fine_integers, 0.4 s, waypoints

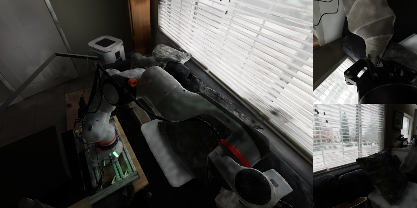R 433 -620 603, 49 -16 -86, -48 78 -41, 25. Camera 38 -546 1257, 33 60 -73, 88 -48 0
43320,-62016,60310,-8208,25440,-4304,2483

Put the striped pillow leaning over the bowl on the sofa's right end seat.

45147,-65583,54217,-8551,25561,-4674,30
